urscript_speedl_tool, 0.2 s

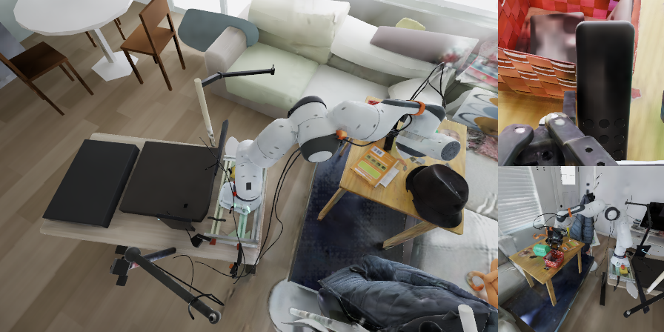R 679 882 664, 6 66 75, 100 1 -8, 59. Camera 1499, 0 88 48, 100 0 0

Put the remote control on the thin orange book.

speedl(in_tool([-0.001, -0.001, 0.002, 0.00, -0.03, 0.02]), a=5)
rq_move(96)
